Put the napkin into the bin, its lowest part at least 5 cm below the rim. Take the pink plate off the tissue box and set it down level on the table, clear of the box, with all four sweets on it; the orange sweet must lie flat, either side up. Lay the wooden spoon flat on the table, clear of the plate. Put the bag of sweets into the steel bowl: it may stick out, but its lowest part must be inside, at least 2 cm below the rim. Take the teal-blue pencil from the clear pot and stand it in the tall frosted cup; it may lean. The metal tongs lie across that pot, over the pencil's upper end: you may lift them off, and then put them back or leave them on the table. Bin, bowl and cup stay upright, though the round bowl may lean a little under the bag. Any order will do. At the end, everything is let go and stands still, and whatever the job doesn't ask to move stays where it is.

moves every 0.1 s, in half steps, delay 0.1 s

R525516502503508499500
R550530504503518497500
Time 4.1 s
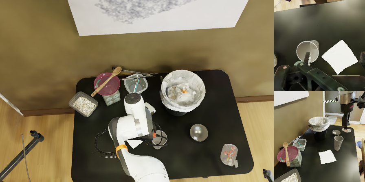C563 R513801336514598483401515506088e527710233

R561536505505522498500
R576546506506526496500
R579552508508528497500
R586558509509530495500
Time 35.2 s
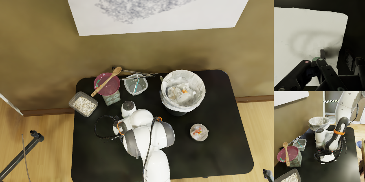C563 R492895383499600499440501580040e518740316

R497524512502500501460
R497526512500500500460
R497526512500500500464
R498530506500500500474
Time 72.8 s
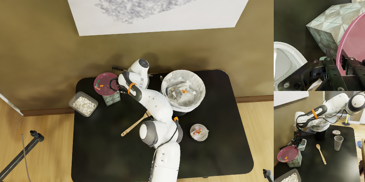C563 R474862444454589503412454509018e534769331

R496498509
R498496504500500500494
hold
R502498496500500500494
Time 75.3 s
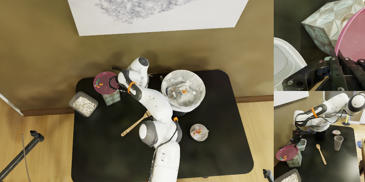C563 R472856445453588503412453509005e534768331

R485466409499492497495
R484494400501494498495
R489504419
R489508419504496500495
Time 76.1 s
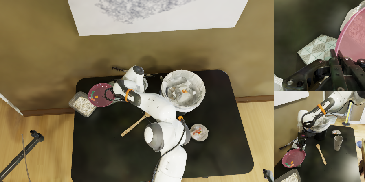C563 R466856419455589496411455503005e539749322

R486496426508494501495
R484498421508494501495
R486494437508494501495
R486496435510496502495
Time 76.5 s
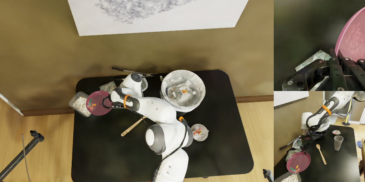C563 R463858408455589494411455500005e540744319

R485496435510496502495
R483498427509494504495
R488494442510496502495
R488494442510496502495
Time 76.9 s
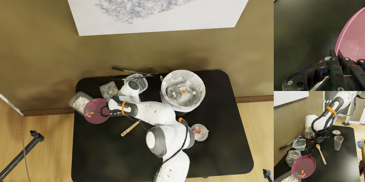C563 R460861395455589492411455496005e541739315

R486496442510496502495
R483498434510494502495
R485494450510496502495
R485502450510496502495
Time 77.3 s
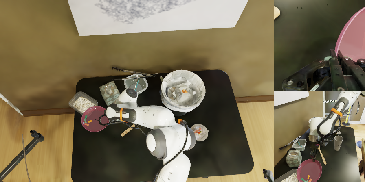C563 R457864383455589490411455493005e541736313

R484508452512496503495
R482518446511494505495
R485514459509496504495
R484516461509496504495
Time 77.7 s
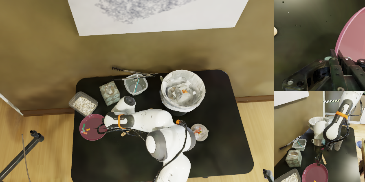C563 R455868371456589488412455490005e540734311

R480516461511496505495
R474520454511494505495
R476516466511496505495
R475534476509496504495
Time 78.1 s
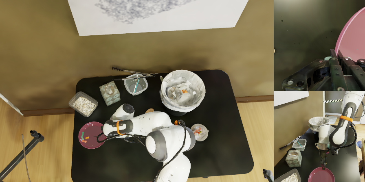C563 R453873360456589486412455486005e540734312

R476548490509494504495
R475560498509494504495
R477556508511496505495
R481554520510496507495
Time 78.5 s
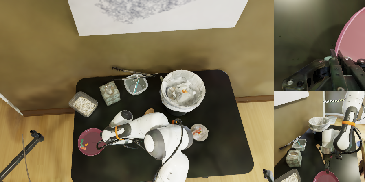C563 R452880352457589485413454483005e538737314

R484548528511496505495
R487542536509498504495
R484536541509498504495
R483526545511498505495
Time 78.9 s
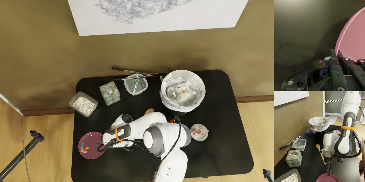C563 R452887349456588483413454482005e538741318

R482522547512500503495
R483522545512500503495
R483522545510500502495
R484524543510500502495
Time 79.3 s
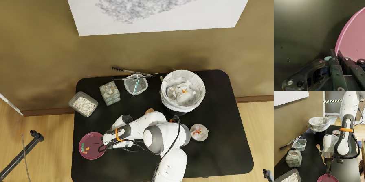C563 R452890349456588483414453481005e537744320

R485522546510500502495
R485518544510500502495
R485512544512500503495
R485508544512500503495
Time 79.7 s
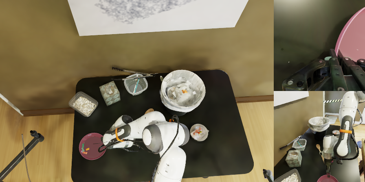C563 R452892349456588483414453481005e537746321

R485506544510500502495
R487506536508500501495
R490504524
R495502511
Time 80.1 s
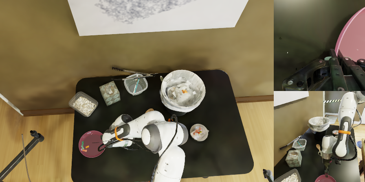C563 R450893354455588486414453479005e536747322

hold
R503500499500502500514
R503498497
R503498497500500500508
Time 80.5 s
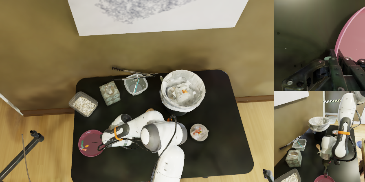C563 R449893355455588488414453479011e535748322

R502498496
R502498494
R504498495498500499505
R504498495498500499505
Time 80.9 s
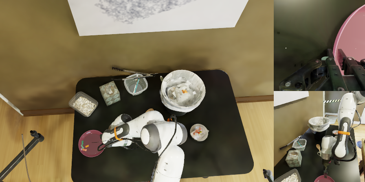C563 R449893355455588488414453479015e535748322

R502498494
R502498494
R502498494
R503498497
R503498497
R503498497
R503498497
R503498499
R503496499
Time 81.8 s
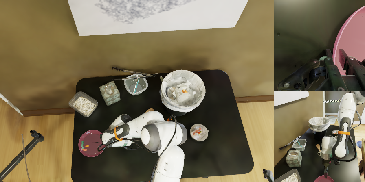C563 R450893355455588487414453479019e535748322

hold
hold
hold
hold
hold
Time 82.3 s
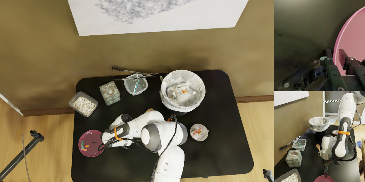C563 R450893355455588487414453479019e535748322

hold
hold
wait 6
R513468506502502501500
R528436510
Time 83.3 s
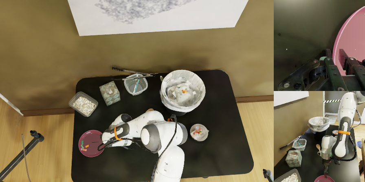C563 R450893355455588487414453479019e536747321

R537402520500516496500
R543380527496528489500
R546396546496534485500
R545418558495536482500
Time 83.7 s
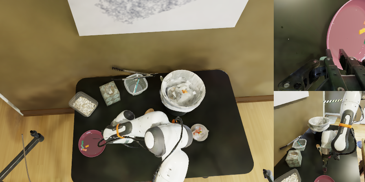C563 R454878360455589490412454489019e538738315

R543440567496534483500
R542460575496534485500
R541472587497534488500
R537476596496534489500
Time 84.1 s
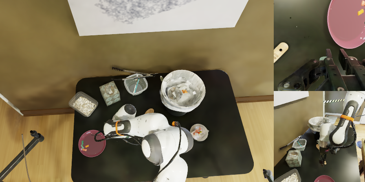C563 R460871367460592495408461504019e536730308

R524484580497526492500
R523484582497526492500
R525484585497528492500
R530482593497532492500
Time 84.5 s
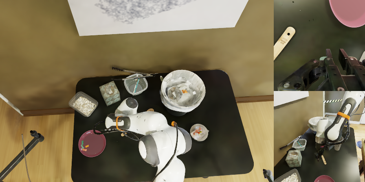C563 R466867379464593500408465518019e533729306

R523486578499524493500
R527488579499524493500
R530490583497526492500
R535488591497530492500
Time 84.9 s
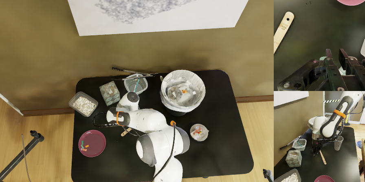C563 R470864389467594504411467532019e531729307

R530494576499524493500
R531496579499524493500
R532498581499526493500
R537498592498530490500
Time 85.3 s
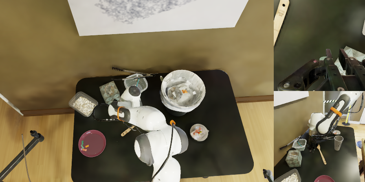C563 R475860400470595508416469544019e529729307

R530506578499524493500
R528510582499524493505
R530514587499526493505
R536514598499530493500
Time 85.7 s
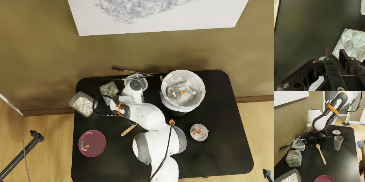C563 R480855410474596513422471556023e528730308

R530518583498522495500
R531518585498524495500
R535518591499526493500
R540516600501530494500
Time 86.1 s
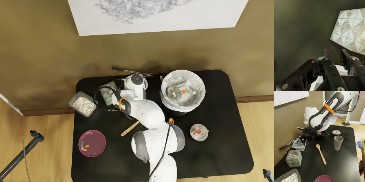C563 R484852420476596516431472567024e526732310

R531522585501524494500
R533524586501524494500
R535526591501526494500
R540524600501530494500
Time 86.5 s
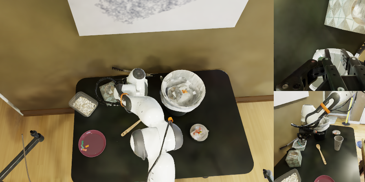C563 R489849431479596521441471576024e525736314

R532528581499522493500
R533532586501526494500
R534536593501530492500
R535538596503532493500
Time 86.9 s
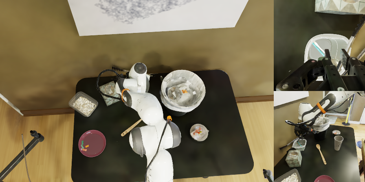C563 R494846442483595524453470583024e524741317

R533550599503534493500
R531560596505532493500
R527566588505530493500
R522566570503522493500
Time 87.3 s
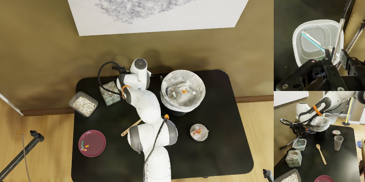C563 R498847454488595530471468590024e522749322

R514570554501518492500
R510570542501514494500
R507570534501512494500
R507566529501510492500
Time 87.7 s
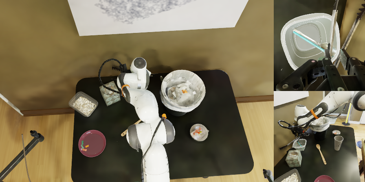C563 R499851459490594532478467592024e520755326

R509564525501508492500
R507560525501506492500
R508560523503506493500
R508560523503506493500
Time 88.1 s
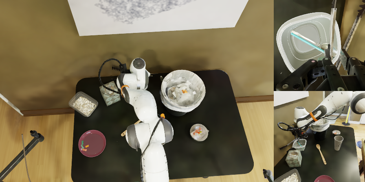C563 R499854461491594532483467593024e519759327

R508556521503506493500
R507552520503502493500
R507546518503500493500
R508544517503500493500
